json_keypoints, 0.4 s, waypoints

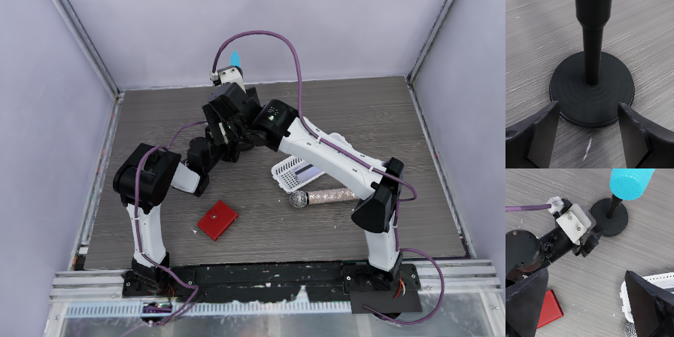R 327 75 292, 76 31 -58, 39 -92 2, 75. L 446 104 55, 85 -48 -20, -49 -87 0, 59. Camera -196 -2 953, 51 4 -86, -1 -100 -5
{"right": {"points": [235.8, 37.8, 361.1, 307.9, 118.7, 291.0, 345.1, 31.1, 292.8]}, "left": {"points": [343.3, 162.6, 78.7, 426.1, 70.0, 55.2, 465.1, 138.9, 54.9]}}

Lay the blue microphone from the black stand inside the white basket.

{"right": {"points": [236.2, 38.3, 359.8, 307.8, 119.2, 289.2, 345.4, 32.3, 291.3]}, "left": {"points": [349.1, 160.0, 78.5, 431.5, 67.1, 55.1, 470.9, 136.2, 54.6]}}
